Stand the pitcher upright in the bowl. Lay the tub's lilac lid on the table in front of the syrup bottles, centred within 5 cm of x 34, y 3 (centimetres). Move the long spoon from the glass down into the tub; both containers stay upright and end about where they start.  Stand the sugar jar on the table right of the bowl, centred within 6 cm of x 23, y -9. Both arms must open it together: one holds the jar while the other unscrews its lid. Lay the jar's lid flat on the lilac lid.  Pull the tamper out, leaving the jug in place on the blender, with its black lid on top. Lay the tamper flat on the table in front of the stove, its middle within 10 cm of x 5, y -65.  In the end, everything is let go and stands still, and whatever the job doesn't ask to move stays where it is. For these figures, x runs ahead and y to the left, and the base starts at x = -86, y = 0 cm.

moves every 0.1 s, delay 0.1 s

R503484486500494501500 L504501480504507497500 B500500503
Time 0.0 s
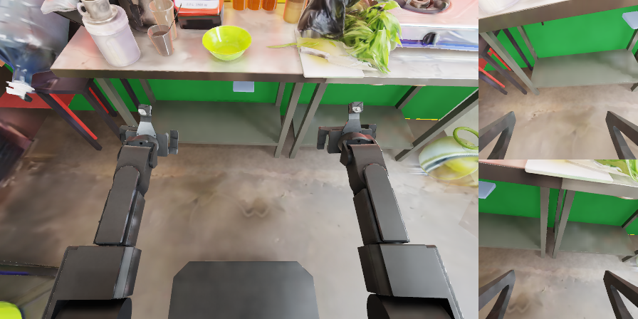C559 R576626350510550586599487496099e582606230 L439628349490552585599517501100e431605229

R508462475502488502500 L508501459508515494500
R518442462505485501500 L502508434510519493500
R524436457505484502500 L498509427511521492500
R521432456506483501500 L502505427511522493500
R519433456506483501500 L505503429512522493500
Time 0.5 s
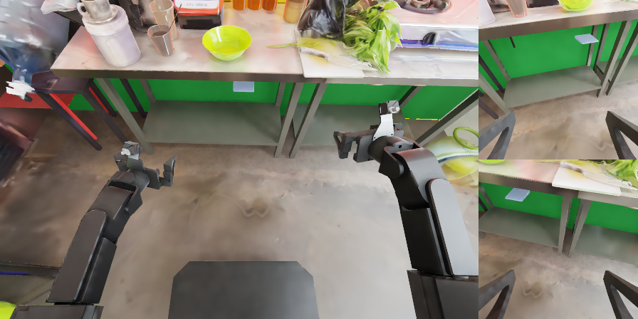C559 R578609334483550585598497521099e597600218 L445627326526531592596504472100e420600207

R517436456505482501500 L504505437509519493500
R517438455504482500500 L502509445506517494500
R515445460504485499500 L500509469502509497500
R513453465504487499500 L496513488497502502500
R506473481502492499500 L501507496
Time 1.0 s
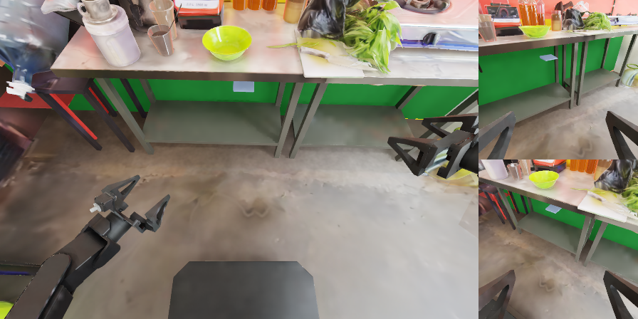C559 R584581312453543578586503550099e619582203 L447626303552510585585501448100e407589193

R506490495501498496500 L502507496
R500495500 L502506496
R499496500 L502506496
R499496500 L501505497
R499496500 L500505497
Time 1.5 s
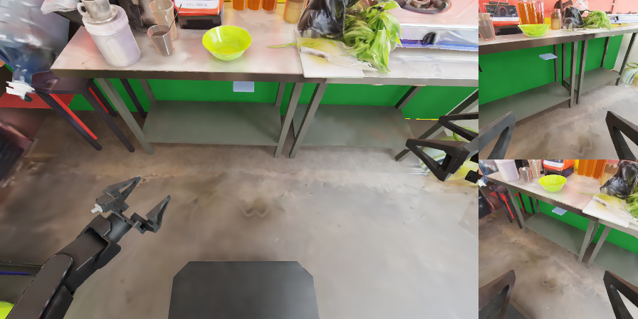C559 R586577309451543576584502554099e623577200 L447627302552511585585501448100e407589193

R499497500 L500503498
R499498500 L500502498
hold
R500492500e499494499 L500494499e499493500
R501486500e499487499 L500486500e499486501
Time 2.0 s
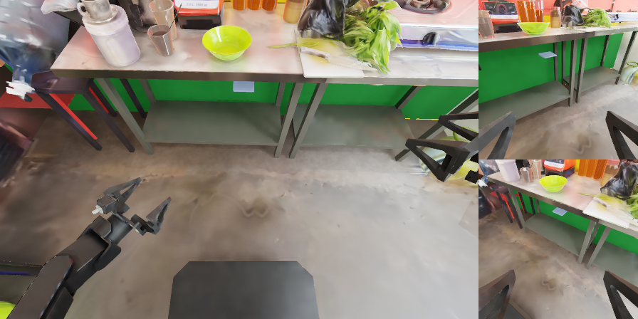C559 R585576309450543575584502554099e623577200 L447628301552513585585501448100e407589193

R501480500e499481499 L501479500e499479501
R502475501e499474499 L500472502e501474502
R502467501e499467499 L500465503e501468502
R501464500e499463499 L499460503e501463502
R501461500e498460498 L500456503e501460502
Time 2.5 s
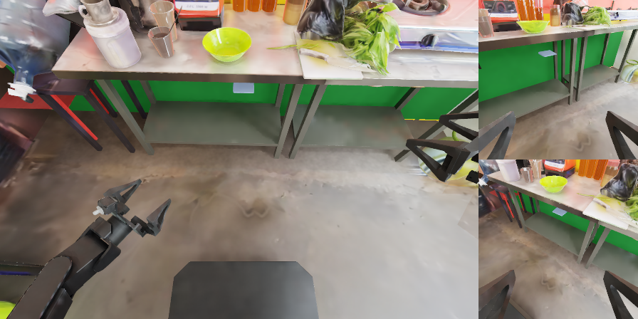C560 R585575311451543576584501554099e623576202 L447628304552514584585501447100e406588195

R500459500e497457498 L500455502e502456502
R500459500e494456497 L500455501e504454503
R500460499e492455496 L500456501e505452503
R500460500e489454495 L500456502e507450504
R500460500e487452495 L500455502e509448505
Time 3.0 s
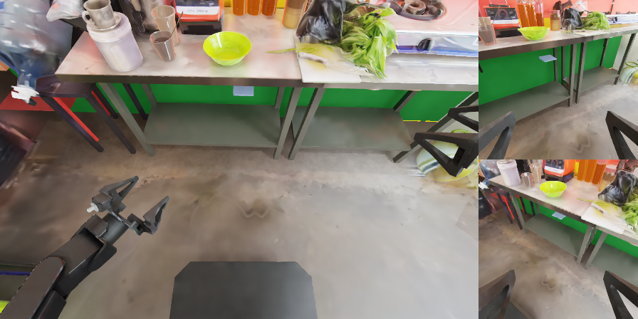C560 R585576310450543575584501555099e626579202 L447629301552514585585501448100e405592192

R500460500e485451494 L500455502e511445505
R500466500e482456493 L500463501e513450506
R500466500e480455492 L500463501e514447506
R500471500e479460492 L499468502e515451506
R499474500e479463492 L500471501e515454507
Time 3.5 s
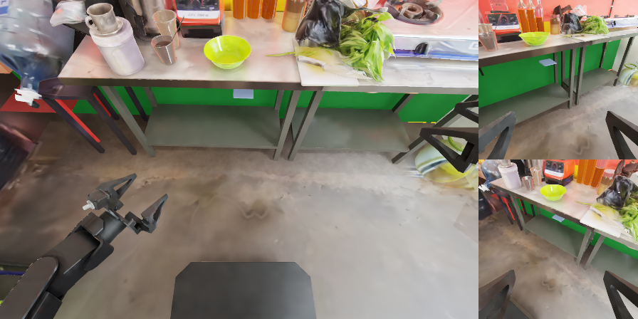C560 R585567312451544575584501555099e628570204 L447620303552514585585501448100e403585193

R500476500e479465492 L499474502e515456507
R501479501e480467492 L499476503e515459507
R501481501e480470493 L499478503e515462507
R501482501e481471493 L499478503e514464506
R502483501e483471494 L499479503e513466506
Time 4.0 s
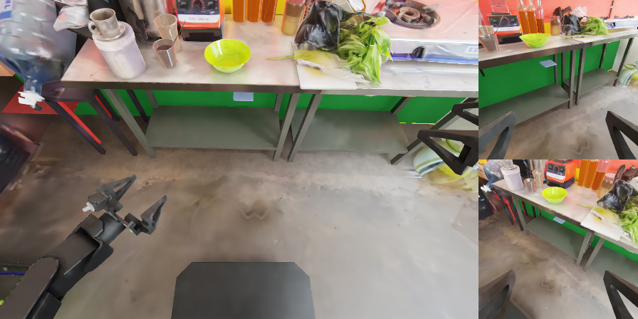C560 R582569310451543576584500555099e623573202 L443622303553514584585501447100e399586194

R502484501e485472494 L501480503e513469506
R501483500e486474495 L501481502e511471505
R501484500e488475495 L500482501e509471504
R500484500e490476496 L500482501e508473504
R499484500e492477497 L500483501e507475503
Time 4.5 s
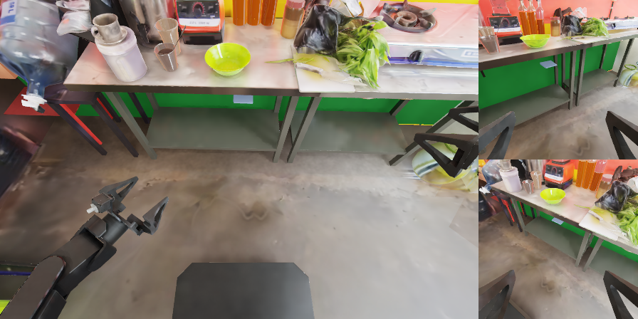C560 R584572311450543576584500555099e624575203 L445625302551513585585501448100e404587192

R498484500e493479497 L501483500e505477502
R499484500e495480498 L500483500e503478502
R500483500e497481498 L500483500e502480501
R500484500e498482498 L501483500e502482501
R500487500e498485498 L500485500e501485501
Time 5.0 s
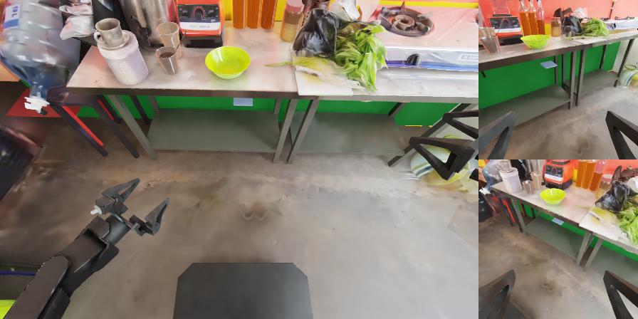C560 R584574310451543576584501554099e622576201 L445627302552513585585501448100e404588194

R500489500e498488498 L500488500e501487500
R499492499e498491499 L501491500e501490500
R499495499 L501494500
R498497499 L501495500
L501497499
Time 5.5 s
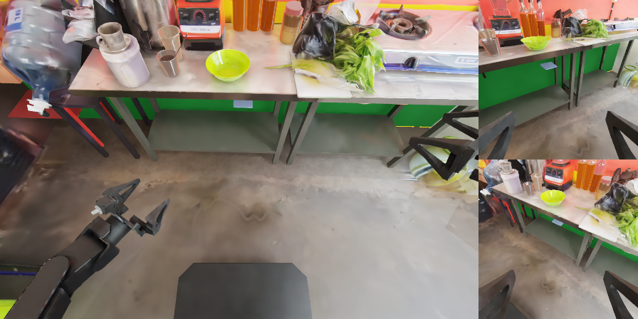C560 R587574310451543576584501554099e625576201 L447628301551514585585501448100e407588192

L501497499
L501497499
L501497499
L501497499
hold
B505501501
B510502503
B514503504
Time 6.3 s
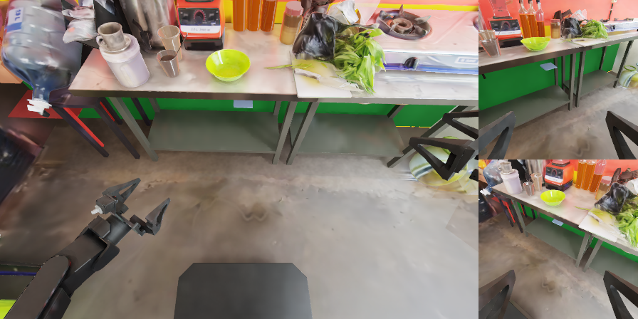C560 R587574310450543576584501554099e625576201 L448627301552513585585501448100e407588193

B518503504
B520504504
B520504505
B520505505
B520505505
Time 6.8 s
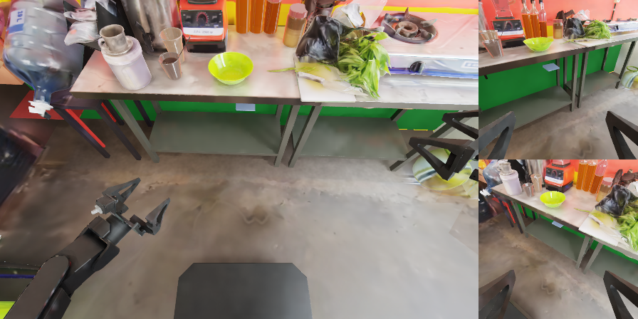C560 R587576311451543576584501554099e624578202 L448629303552513584585501447100e407590194

B520505505
B520505505
B520505505
B520504505
B520504504
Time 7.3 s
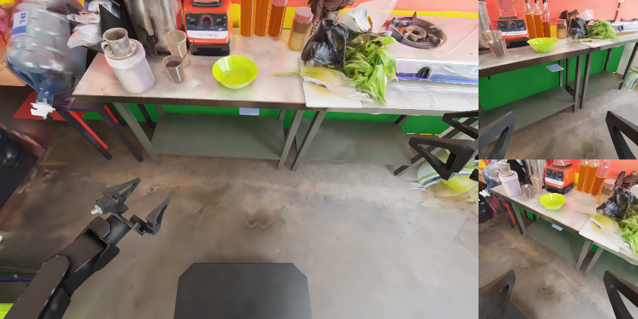C560 R586575311451543576584501554099e624576202 L447627303552513584585501447100e406588194

B520504504
B520505505
B521505505
B521505505
B521505504
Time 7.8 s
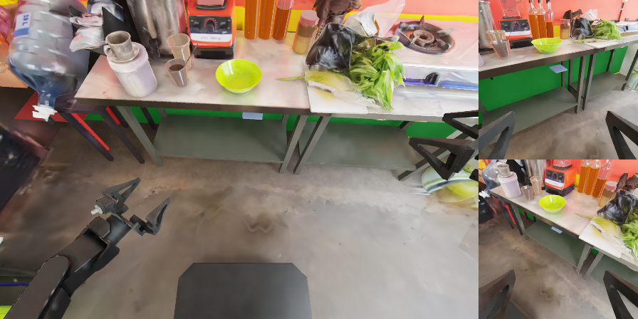C560 R587573305451543576584501554099e624575196 L448626297552513584585501447100e407587188

B520505504
B520505505
B520504505
B520504505
B520504505
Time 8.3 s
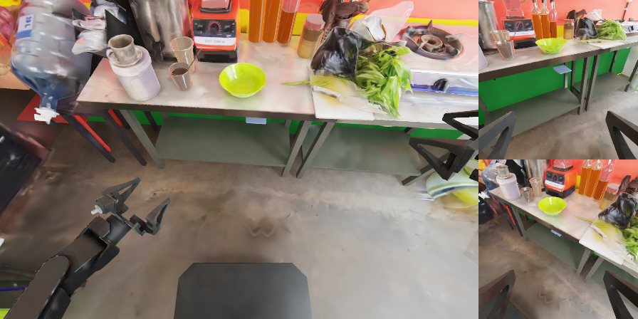C560 R583577313450543575583501555099e622579204 L444630303551513585586501449100e405591194

B520504505
B520505505
B520505504
B520505504
B520505505
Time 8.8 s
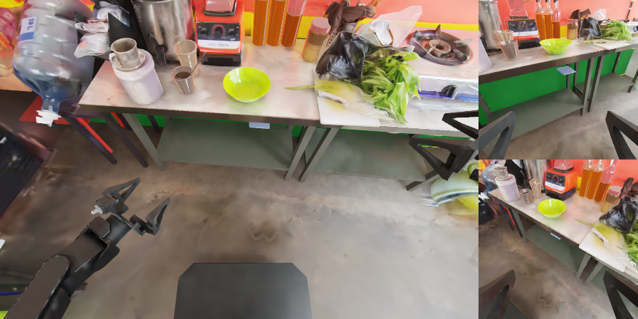C560 R589574311450543575584501555099e627575202 L450626301551513585585501448100e410587192

B520505505
B520505505
B520504505
B520504505
B520504505
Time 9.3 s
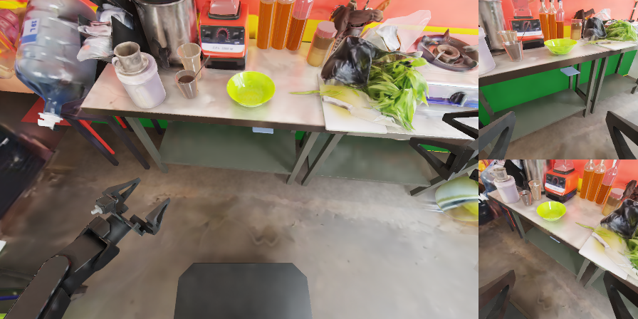C560 R585576309450543576584501555099e623578200 L446629300552513585585501448100e406590191

B521504505
B521505504
B521505504
B520505504
B520505505
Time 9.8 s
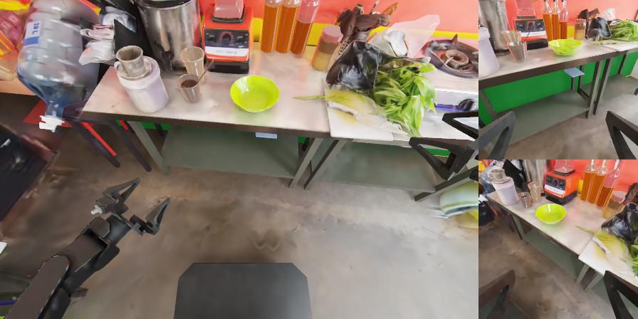C560 R586575311451543576584501554099e624576202 L447627303552513584585501447100e406588194

B520505505
B520504505
B520504505
B520504505
B520505505
